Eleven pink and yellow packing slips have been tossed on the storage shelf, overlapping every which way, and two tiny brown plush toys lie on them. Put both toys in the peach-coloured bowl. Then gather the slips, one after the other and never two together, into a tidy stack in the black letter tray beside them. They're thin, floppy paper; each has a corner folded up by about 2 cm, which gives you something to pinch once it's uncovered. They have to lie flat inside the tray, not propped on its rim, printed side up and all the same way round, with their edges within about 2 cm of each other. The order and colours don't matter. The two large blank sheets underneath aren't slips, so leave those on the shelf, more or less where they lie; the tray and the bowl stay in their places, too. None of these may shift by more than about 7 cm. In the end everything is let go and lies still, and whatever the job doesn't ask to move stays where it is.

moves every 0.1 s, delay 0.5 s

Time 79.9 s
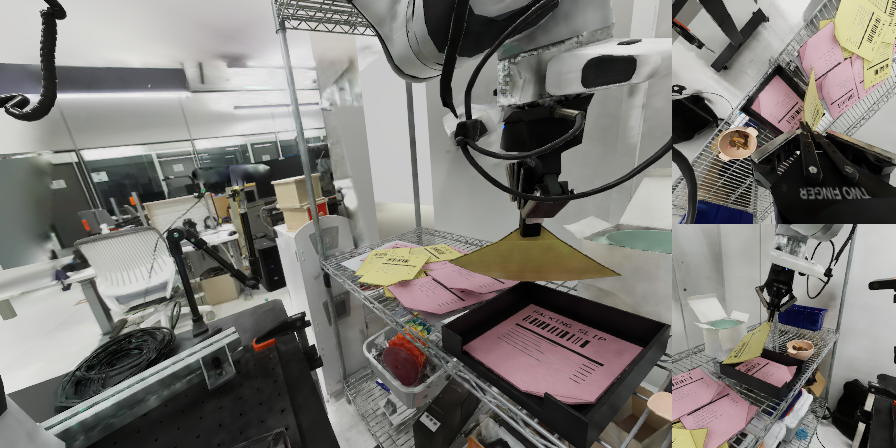C513 R568537326510597521533477591002e458418295

R503540483503498497498
R505534487502499497497
R506537488502499497497
R507539490502499496497
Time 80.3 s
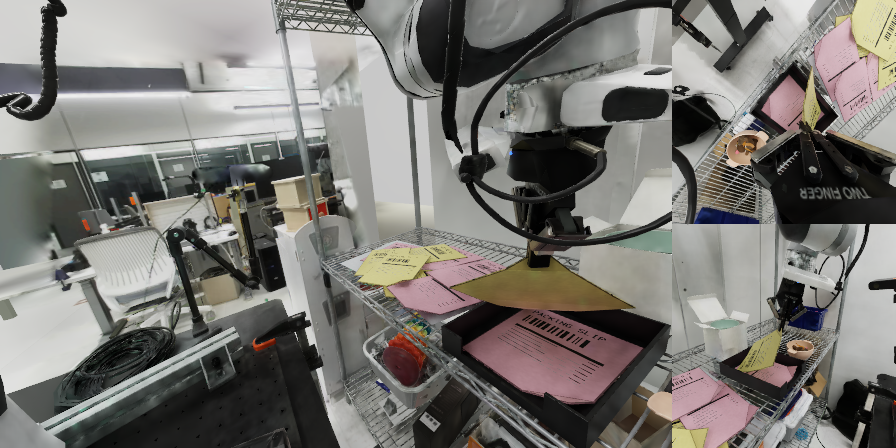C513 R565545318510597521534477591002e459419293

R507539491502499496497
R508540491502500496497
R509537493502500497497
R510532495502500497497
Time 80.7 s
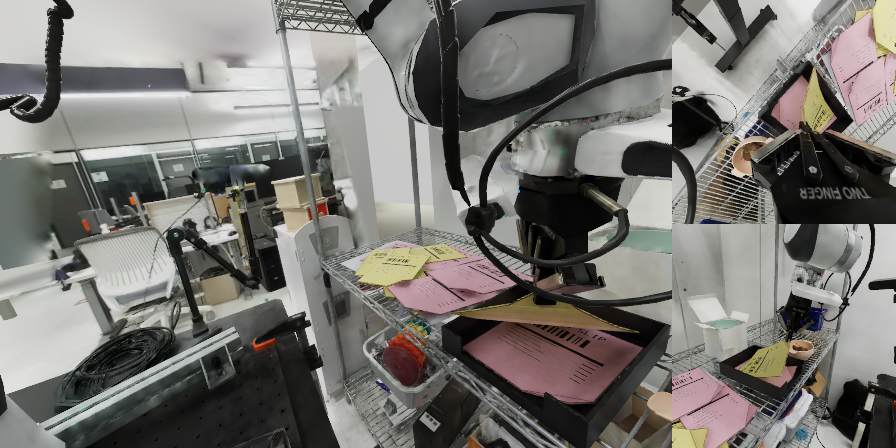C513 R562556312509597522533476591002e463422292

R511525498503499497498
R513521500503499496497
R514518501503499496497
R514516501502499497497
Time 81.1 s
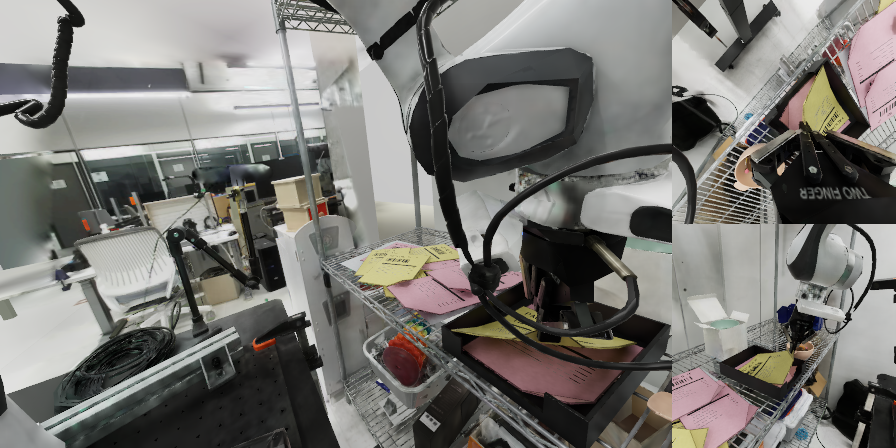C513 R561566309510597522533476591002e467425291

R514515502502500497498
R514515501502500497497
R514513502502500497497
R514513502502499497497
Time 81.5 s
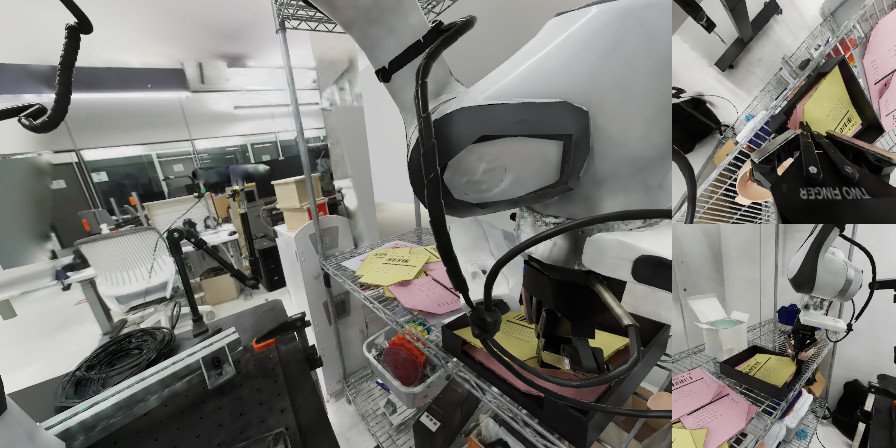C513 R560572307510597522533476591002e470429290

R515514501502499497497
R515512501503499497497
R515510501503499497497
R514508501502500497497
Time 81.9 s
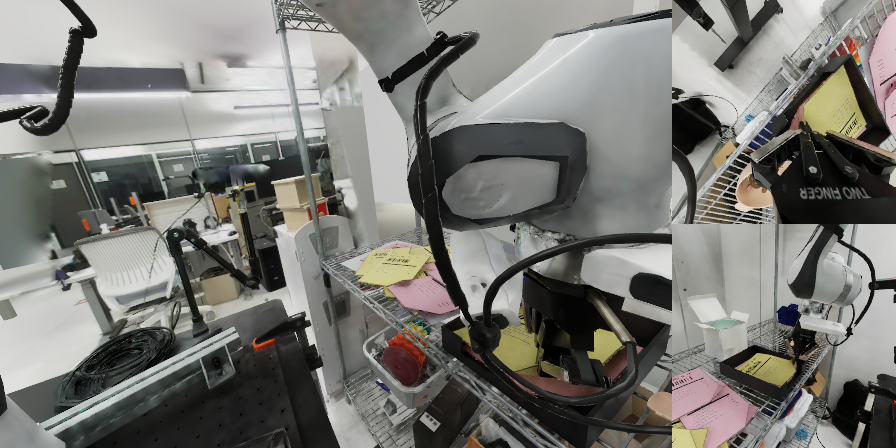C513 R560575307510597522533476591002e471430290

R514506501502500496498
R514506502502500496497
R514505503502500497497
R512505502502500498498
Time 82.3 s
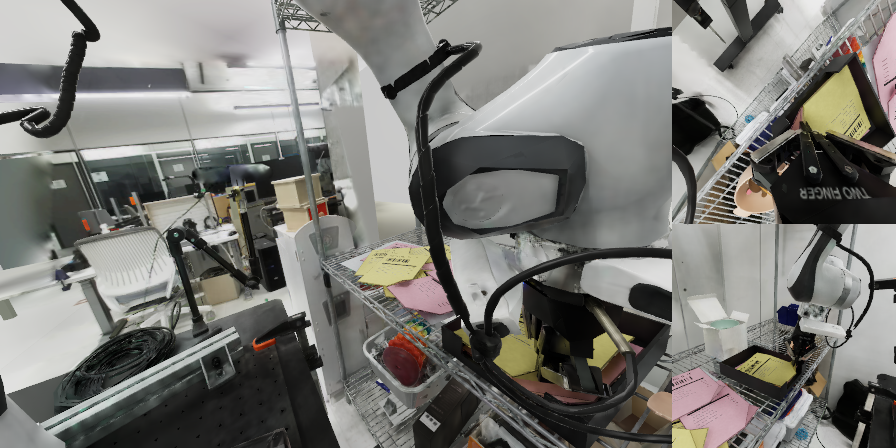C513 R560576307509597522533476591002e472431290

R510504501
R507502501
R503501501
hold
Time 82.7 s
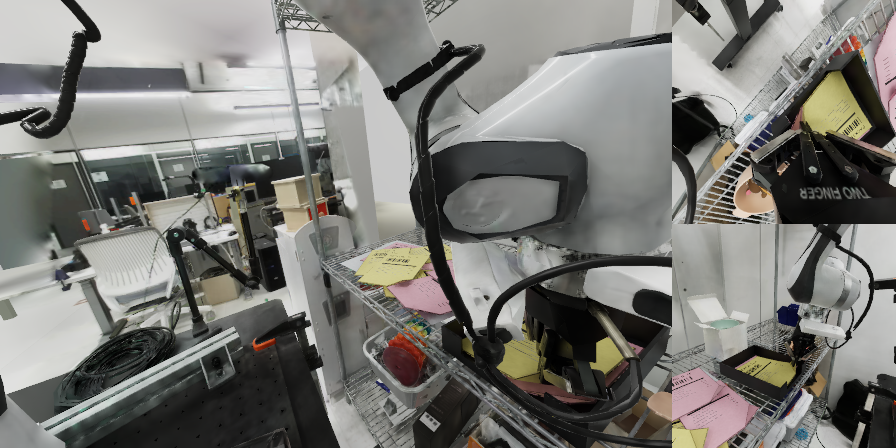C513 R561577307511597523532475591002e473432290

hold
R498498500
R498498500
R498498499
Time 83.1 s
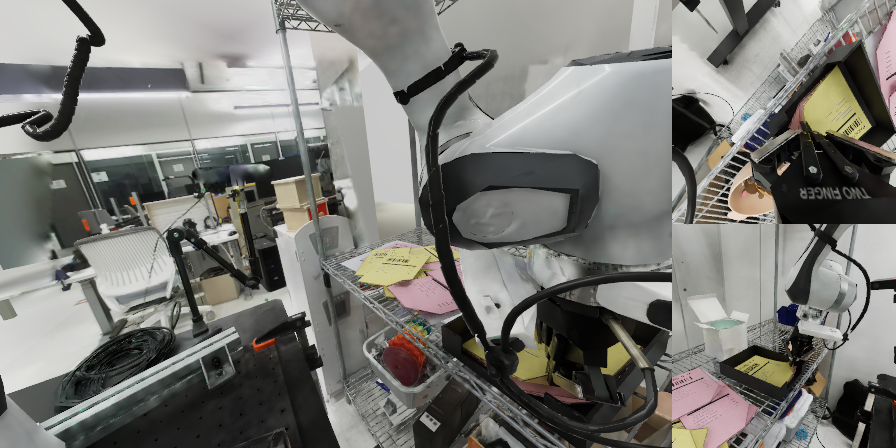C513 R564578307512596524532473591002e474434289

R498499499
R498499499
R498499499
R498499499
R498499499
R498499499
R498499499
R498499499
R498499499
R498499499
R498499499
R498498499500500500540
R499498500500500500540
R499498500500500500540
R500499500500500500532
R500499500500500500523
